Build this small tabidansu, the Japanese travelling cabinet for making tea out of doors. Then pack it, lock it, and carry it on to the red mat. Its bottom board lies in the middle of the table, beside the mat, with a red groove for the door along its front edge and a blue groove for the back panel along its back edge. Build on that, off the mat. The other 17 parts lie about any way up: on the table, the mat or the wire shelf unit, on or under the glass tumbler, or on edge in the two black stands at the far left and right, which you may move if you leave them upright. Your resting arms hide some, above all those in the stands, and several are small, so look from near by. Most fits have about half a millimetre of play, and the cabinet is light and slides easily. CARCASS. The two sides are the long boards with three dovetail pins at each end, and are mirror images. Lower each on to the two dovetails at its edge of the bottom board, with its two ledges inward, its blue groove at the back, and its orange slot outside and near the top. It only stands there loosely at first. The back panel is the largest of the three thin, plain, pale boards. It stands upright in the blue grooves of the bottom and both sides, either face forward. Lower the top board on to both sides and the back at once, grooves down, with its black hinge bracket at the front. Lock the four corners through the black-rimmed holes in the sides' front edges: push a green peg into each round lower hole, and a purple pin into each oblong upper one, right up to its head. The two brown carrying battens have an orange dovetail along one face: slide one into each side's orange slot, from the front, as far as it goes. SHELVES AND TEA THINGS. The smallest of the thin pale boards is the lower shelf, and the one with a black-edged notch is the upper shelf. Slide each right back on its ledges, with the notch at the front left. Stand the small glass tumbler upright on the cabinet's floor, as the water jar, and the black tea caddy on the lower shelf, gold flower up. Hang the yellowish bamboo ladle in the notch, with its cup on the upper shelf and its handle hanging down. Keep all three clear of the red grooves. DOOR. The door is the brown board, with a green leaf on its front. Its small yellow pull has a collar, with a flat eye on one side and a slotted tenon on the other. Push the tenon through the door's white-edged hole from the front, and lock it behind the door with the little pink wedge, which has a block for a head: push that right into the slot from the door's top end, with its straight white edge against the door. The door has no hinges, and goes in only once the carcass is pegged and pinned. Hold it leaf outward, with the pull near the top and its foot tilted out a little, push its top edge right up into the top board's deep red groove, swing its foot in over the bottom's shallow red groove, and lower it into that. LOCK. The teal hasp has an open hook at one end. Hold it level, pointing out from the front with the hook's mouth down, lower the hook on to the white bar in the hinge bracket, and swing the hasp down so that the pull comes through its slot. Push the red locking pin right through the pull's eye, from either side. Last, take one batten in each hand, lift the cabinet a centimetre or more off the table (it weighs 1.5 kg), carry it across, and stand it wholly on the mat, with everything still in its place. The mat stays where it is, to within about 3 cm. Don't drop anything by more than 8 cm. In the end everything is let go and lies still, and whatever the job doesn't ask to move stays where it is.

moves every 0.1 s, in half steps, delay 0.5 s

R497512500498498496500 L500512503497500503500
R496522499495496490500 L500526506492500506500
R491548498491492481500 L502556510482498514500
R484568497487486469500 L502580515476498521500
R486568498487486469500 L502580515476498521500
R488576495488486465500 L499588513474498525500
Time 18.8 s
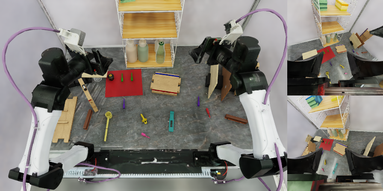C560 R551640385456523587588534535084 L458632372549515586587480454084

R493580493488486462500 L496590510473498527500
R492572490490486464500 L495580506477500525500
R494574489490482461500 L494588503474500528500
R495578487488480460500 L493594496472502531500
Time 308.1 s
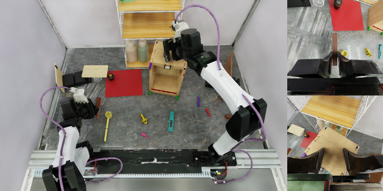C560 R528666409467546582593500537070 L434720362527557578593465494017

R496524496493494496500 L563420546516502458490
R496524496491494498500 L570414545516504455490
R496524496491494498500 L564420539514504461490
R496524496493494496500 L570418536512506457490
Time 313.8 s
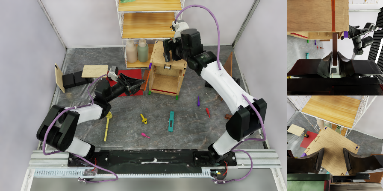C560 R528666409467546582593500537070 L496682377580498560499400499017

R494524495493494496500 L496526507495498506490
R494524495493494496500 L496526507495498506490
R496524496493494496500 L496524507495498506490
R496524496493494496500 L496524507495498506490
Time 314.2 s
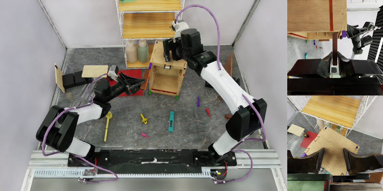C560 R528666409467546582593500537070 L496680377580497559498400498017

R496524496493494496500 L496522507495498506490
R496524496493494496500 L496516504
R496524496493494496500 L497510503
R496524496491494498500 L499504501
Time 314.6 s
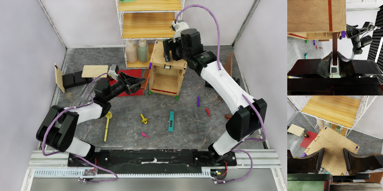C560 R528666409467546582593500537070 L496681377581498559499400498017

R496524496491494498500
R496524496493494496500
R494524495493494496500
R494524495493494496500
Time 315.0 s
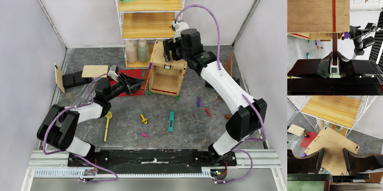C560 R528666409467546582593500537070 L496683378580501560501400500017

R494524495493494496500
R496524496493494496500
R496524496493494496500
R497524497493494496500
R496524496493494496500 L499500501
R496524496491494498500 L499498504
R494524495491494498500 L499500504
R496524496491494498500 L499498504
R494524495493494496500 L502496504
R494524495493494496500 L502494504
R494524495493494496500 L502494504501500499490
R496524496493494496500 L502492504
R496524496493494496500 L502490504
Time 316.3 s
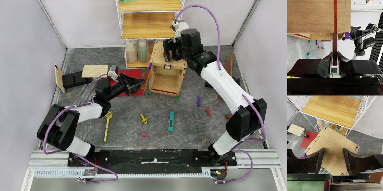C560 R528666409467546582593500537070 L496684378580502560502400501017

R496524496493494496500 L502490504
R496524496493494496500 L500490506
R496524496493494496500 L502492504
R496524496491494498500 L500494503
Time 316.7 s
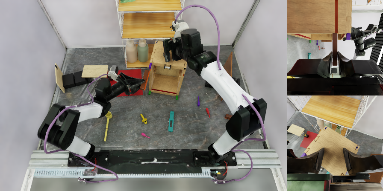C560 R528666409467546582593500537070 L496685379580502560502400501017

R496524496491494498500 L501496501
R496524496493494496500 L501496501
R494524495493494496500
R494524495493494496500 L501498501
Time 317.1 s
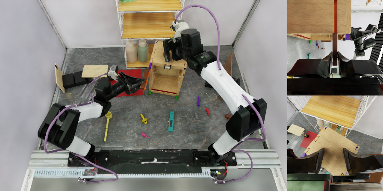C560 R528666409467546582593500537070 L496684379580502560502400501017

R494524495493494496500 L501498501
R496524496493494496500
R496524496493494496500 L500496503
R496524496493494496500 L500496503
R496524496493494496500
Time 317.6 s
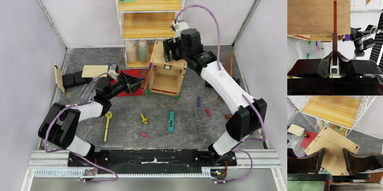C560 R528666409467546582593500537070 L496684380580502560502400500017

R496524496493494496500
R496524496491494498500
R496524496491494498500 L500498503
R496524496493494496500
